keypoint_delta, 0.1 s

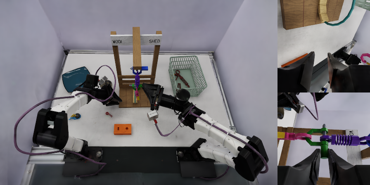R 34 653 413, -95 3 32, -4 -100 -3, 14. L -109 839 441, 69 66 29, 63 -75 21, 25. Camera 956, 1 86 51, 100 -1 0

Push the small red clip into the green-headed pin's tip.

R500500500499486500500514501 L495511500446562497434541461
